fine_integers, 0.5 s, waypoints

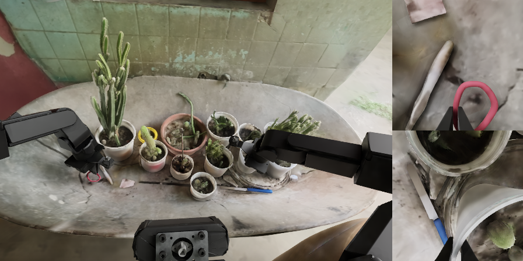R 390 -259 127, 21 5 -98, 84 -51 16, 7. L 409 271 80, -13 -7 -99, -88 47 8, 4. Camera 46 8 720, 64 -12 -76, -9 -99 8
38972,-25895,12716,26600,15128,3201,653,40935,27067,8013,15391,-25654,-92,387

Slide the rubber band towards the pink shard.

34406,-17392,19495,26646,14973,3526,0,39048,36857,17034,20165,-21983,613,0
